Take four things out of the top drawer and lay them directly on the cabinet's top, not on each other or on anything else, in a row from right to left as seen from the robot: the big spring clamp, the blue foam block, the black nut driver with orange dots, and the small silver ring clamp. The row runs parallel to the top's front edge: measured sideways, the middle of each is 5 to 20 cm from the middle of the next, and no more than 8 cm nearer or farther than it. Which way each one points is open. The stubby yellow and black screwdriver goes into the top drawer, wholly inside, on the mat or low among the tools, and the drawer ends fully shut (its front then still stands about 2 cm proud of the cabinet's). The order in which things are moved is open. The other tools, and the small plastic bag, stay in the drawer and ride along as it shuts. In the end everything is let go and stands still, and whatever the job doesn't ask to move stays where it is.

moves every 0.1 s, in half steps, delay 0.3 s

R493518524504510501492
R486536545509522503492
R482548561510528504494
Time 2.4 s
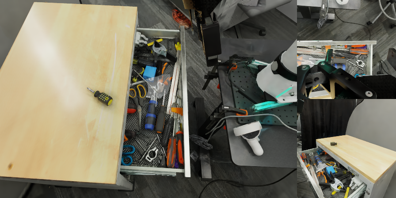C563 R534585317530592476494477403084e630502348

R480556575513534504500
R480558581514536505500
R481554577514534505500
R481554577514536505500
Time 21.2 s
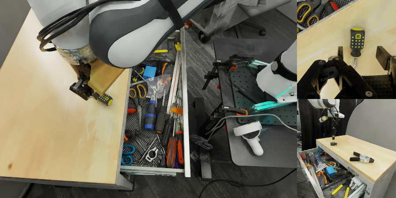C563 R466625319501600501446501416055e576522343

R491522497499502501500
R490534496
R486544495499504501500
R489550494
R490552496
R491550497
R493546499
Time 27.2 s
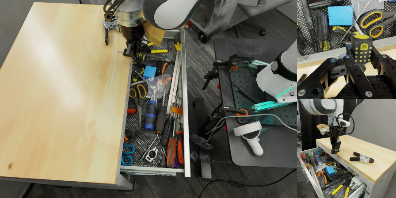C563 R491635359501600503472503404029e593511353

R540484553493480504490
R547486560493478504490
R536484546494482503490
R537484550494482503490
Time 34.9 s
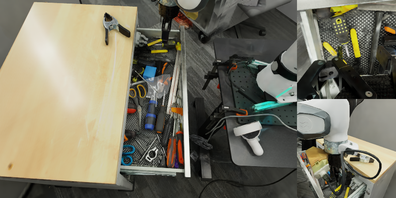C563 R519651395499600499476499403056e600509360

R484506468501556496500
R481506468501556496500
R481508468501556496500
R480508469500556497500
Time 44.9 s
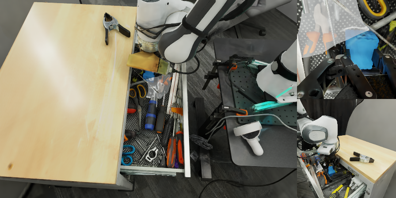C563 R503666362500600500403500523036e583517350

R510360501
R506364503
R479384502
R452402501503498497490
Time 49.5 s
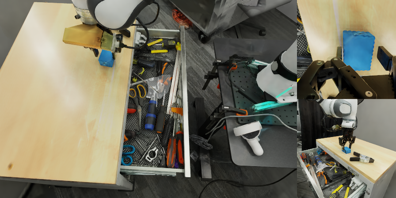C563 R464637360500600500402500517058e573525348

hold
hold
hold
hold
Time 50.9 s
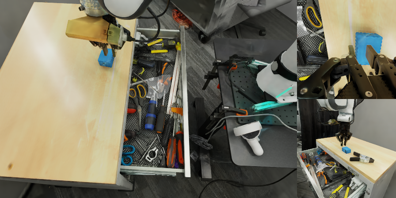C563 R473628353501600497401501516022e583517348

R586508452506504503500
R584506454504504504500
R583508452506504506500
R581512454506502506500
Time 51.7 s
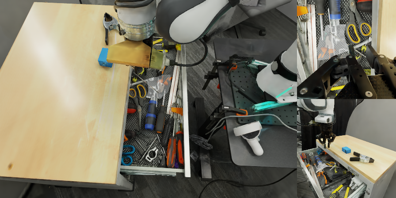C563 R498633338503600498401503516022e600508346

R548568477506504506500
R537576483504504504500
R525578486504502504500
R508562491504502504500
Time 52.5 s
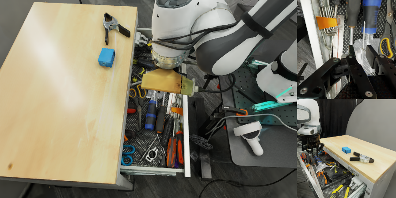C563 R515649331502600499401502516022e602507345

R490542490
R489536489
R487532490
R487530490
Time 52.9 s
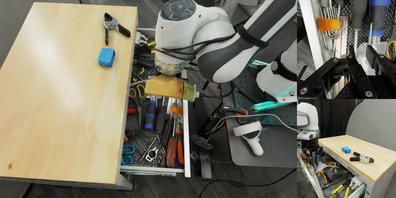C563 R516655331501600499401501516022e599509344

R487530490
R487530490
R487524490
R486518492
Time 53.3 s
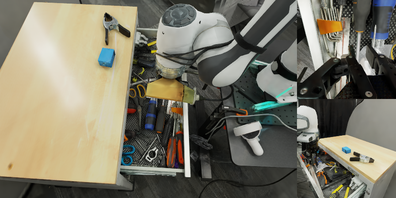C563 R517658330501600499401501516022e596510343

R486514492
R483512492
R483510492
R486510492
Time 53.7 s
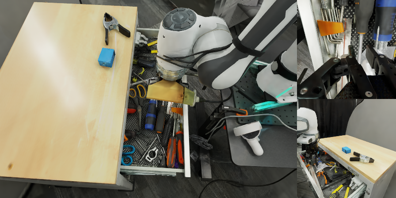C563 R518660330501600500401502516022e595510343

R489508494
R490506496
R491502497
R494500500
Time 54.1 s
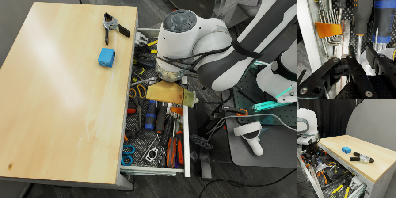C563 R517661329500600499401500517022e594511342

hold
hold
hold
hold
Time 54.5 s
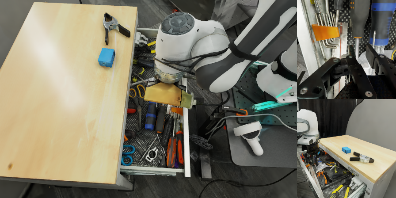C563 R516662329500600499402500517022e593511342

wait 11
R503506500501502499500
R503514497
R501522496
R500530497
R496534496
R490536496
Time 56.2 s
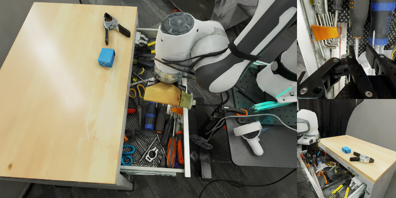C563 R516662329500600500402500518022e592512341

R486528495
R484528493
R484526493
R486528492
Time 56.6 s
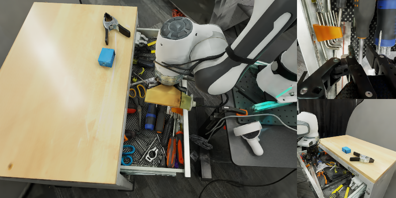C563 R517666330502600500402502519022e590513341

R487526493
R486520492
R486514492
R484510490
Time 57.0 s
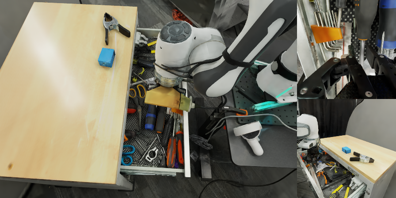C563 R517668330502600500402502519022e588514340

R484508490
R487506490499500504477
R493504493499500504477
R496504496500500503480
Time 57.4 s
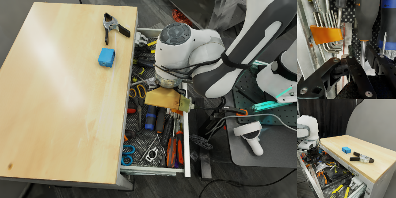C563 R517669330502600500402502519022e587515340

R499502499500500500490
R500502500500500500492
R500502500500500500492
R500484500500500500492
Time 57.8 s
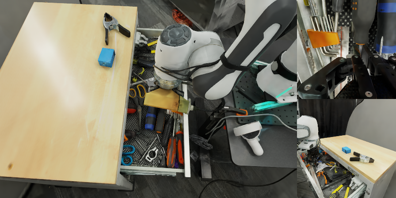C563 R516669329500600500402500519008e587515340

R500468500
R500432500
R500394500
R506362503
R511340506
R516334510
R517336511
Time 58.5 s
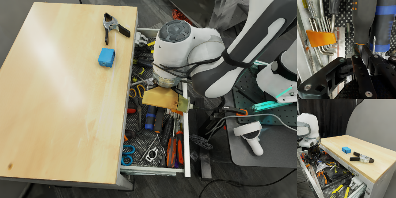C563 R514662328500600499402500519008e592512341

R493352513504498499492
R465370516
R439410519504498499492
R422448522504496496492
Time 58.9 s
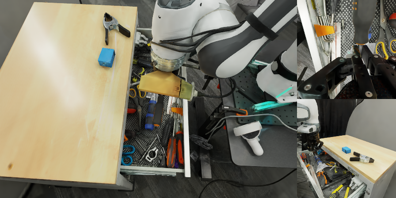C563 R512643327499600498402499519008e604507345

R418478524506496494492
R410496524506494494492
R403504522504492493492
R403506520504492493492
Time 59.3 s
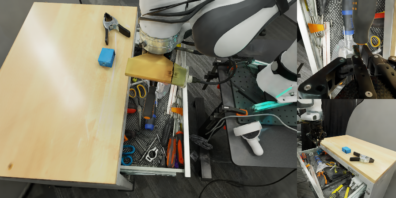C563 R503629327497600498402497518008e607505346

R400502520503494491492
R400500517501494493492
R400496517501494493492
R398498515500494494492
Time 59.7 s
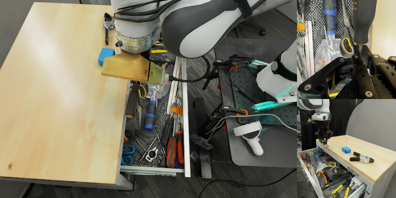C563 R488630329497600500401497515008e596510343

R404498515500494494492
R411500514500494494492
R429498512500494494492
R448508511500494494492
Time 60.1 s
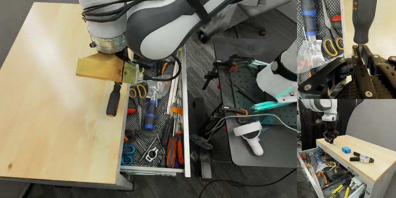C563 R476630330498600500401498513008e586515342

R465514510500496494492
R477516509500496494492
R485514510
R490504510
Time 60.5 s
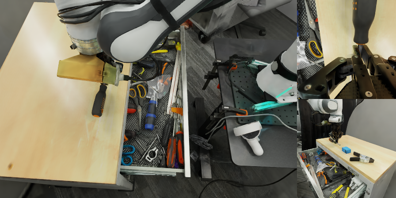C563 R465633330498600500401498511008e577522340

R494500509
R497500509
R500502508
R500502508
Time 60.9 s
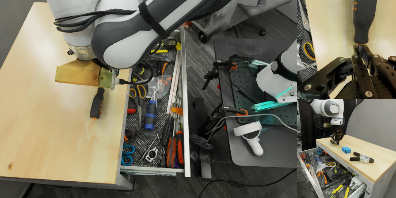C563 R463637330499600500401499511008e574525340

R497502509
R497500509
R497500509
R497500509500498500522
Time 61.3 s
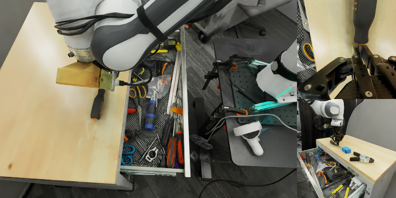C563 R463639330500600500401500511008e573525339

R497500509500498500522
R497500509500498500521
R497498509500500500512
R496496507
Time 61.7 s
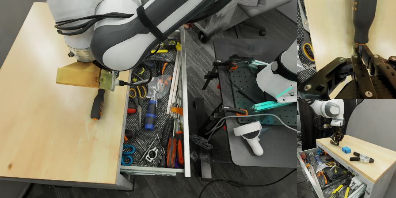C563 R463639330500600500401500511013e573526340

R497494503
R499496499
R500498497
R503498497
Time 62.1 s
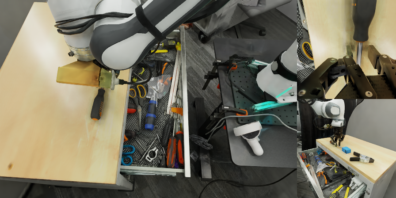C563 R463639332500600500401500511029e573526340

hold
hold
hold
hold
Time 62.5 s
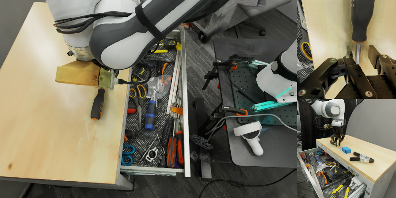C563 R463639331500600500401500510029e573526340

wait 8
R506462497
R507424496
R524422470500510500500
R540434447500518500500
R554458433501524499500
R567486423503526500500
R573500423503528500500
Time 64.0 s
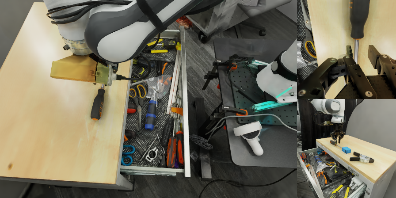C563 R463632330500600499401500512029e575524340

R573506426504528501500
R553504451504522504500
R550502454503522506500
R552502453504524507500
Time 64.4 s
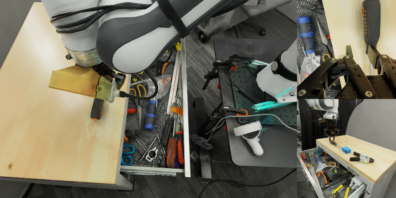C563 R471629317502600498403503525029e580520337

R556504443504528507500
R546502456504520507500
R548502451504520507500
R549502447503522508500
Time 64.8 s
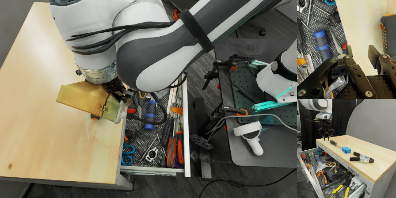C563 R478630308503600499407504536029e584518335

R554502439503526508500
R543500453501520507500
R546508450501522507500
R546514450501526507500
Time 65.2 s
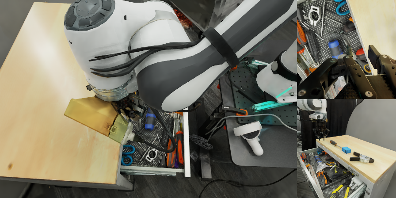C563 R485631297503600499412503547029e587516332

R552522441503530508500
R540516456503522508500
R533534460503516508500
R528550466501510507500
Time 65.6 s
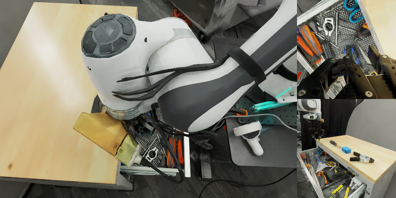C563 R491632289504600499417504556029e590515330

R526566464501510507500
R517556474501506507500
R508570477501504507500e490518462
R501580482500502508500e484526456
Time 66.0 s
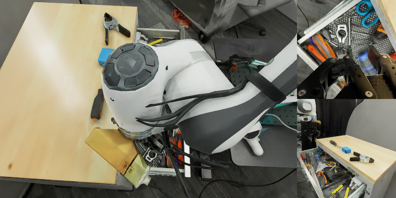C563 R497637282503600500422503562029e590516328

R498588484500502508500
R497576486499502507500
R496570490500502506500
R493558490499502507500
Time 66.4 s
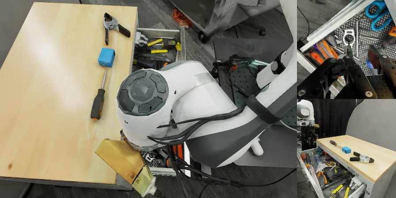C563 R500646279503600500423502564029e589518324

R491550492499502507500e492524462
R491544489497500506500e497522460
R491538489499498507500
R490532490499498507500
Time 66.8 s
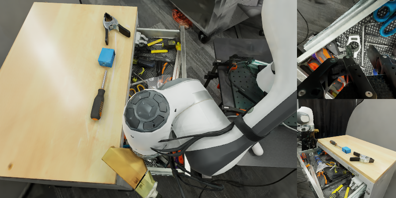C563 R501657278503600501424502565029e586522319

R487526493499498507500
R486524495499498507500
R484522496499498507500
R483524495499496507500e501518470
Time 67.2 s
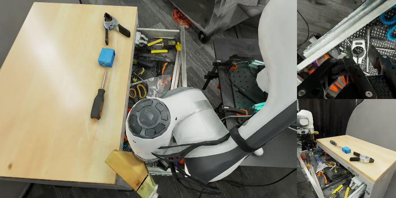C563 R502662276503600501424502565029e585524316

R484520493499496507500e504516467
R484514493499496507500
R484510493499496507500
R483506495499498507500
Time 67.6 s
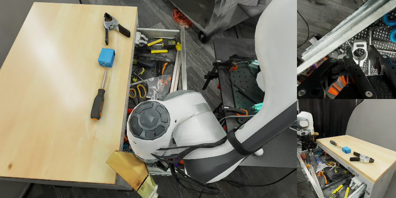C563 R502664276503600500424502565029e584525314

R482504499499498507500
R482504499499498507500
R487504499500498506500
R493504499
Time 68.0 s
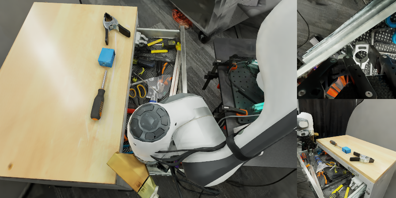C563 R502665276503600500424502565029e585526312

R497502497
hold
hold
hold
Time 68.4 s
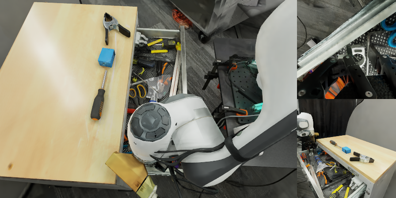C563 R500666276500600500423500564029e585527311

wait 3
R500504500493500504507
R500508500487500510507
R501514501483500514505
R507520501482500513500
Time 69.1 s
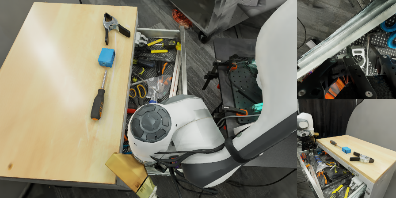C563 R499666275499600500423500564031e585527311

R511514503486500509500
R514512503490500504500
R513510504494498503500
R513508501
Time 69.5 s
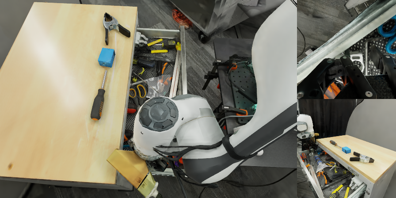C563 R498668275493599493424499565036e584527312

R513504501
R511502500
R510502501
R510500501
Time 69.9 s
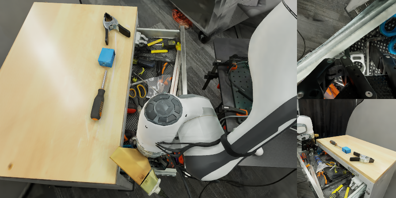C563 R498670275491599490423499564036e583527313

R510500501
R507500501
R507498501
R507498501
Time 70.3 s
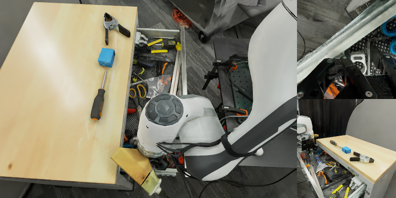C563 R499670275491599490423499564036e583527313

R509498503
R509498503
R507498501
R507498501
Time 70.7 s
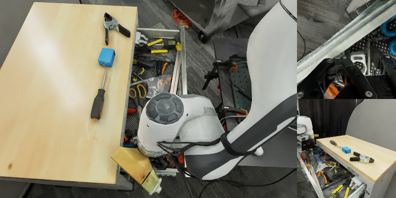C563 R499670275490599489423500564036e583527314

R506500500
R506500500
hold
R501500499501500499464
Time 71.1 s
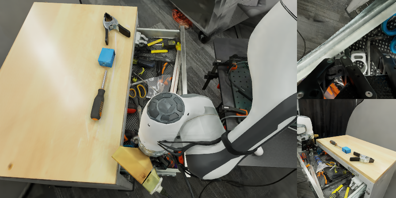C563 R499670276490599489423500564036e583527314

R501500499501500499464
R501500499501500499467
R500502500501500499474
R500502500501500499474
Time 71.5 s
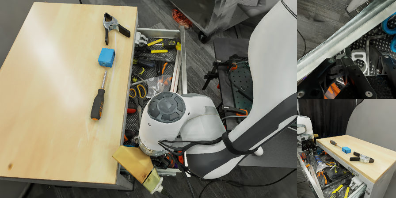C563 R500670276491599489423500564030e583527314

R500502500501500499474
hold
hold
hold
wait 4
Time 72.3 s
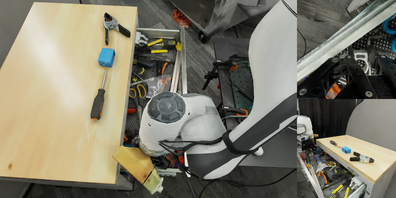C563 R500670276491599489423500564026e583527314

R496502501
R496502501
R496500501
R496500501
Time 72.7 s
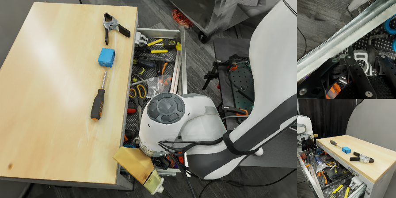C563 R500670275492599490423500563026e583527314

R496500501
R494500500
R494500500
R494500500
R496502499
R496502499
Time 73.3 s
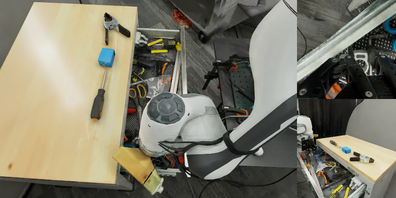C563 R500670276492599490423500564025e583527314

R496502499
R496502499
R496502499
hold
R500484500
R501468501
R506428506
R511390508
R520356511
R530336512
R536330515494502497490
